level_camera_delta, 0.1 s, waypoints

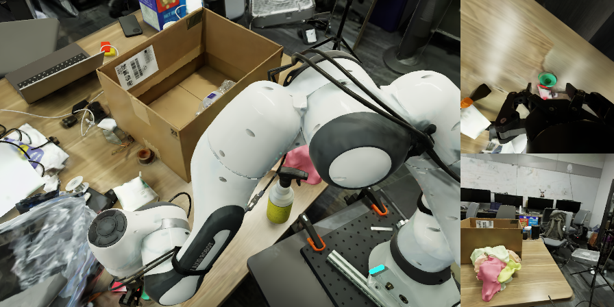R -206 894 249, 0 100 0, -23 0 -97, 84. Camera 952, 0 81 59, 100 0 0

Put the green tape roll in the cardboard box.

R503520498500500500499
